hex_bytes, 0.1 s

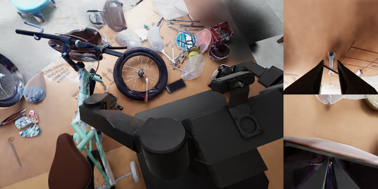R 601 1004 464, -32 94 9, 30 0 95, 7. L -235 1059 269, -13 99 7, -50 0 -87, 36. Camera 1075, 0 95 31, 100 0 0

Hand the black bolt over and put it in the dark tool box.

7F1803821800800800FFF80680280B800800800A08
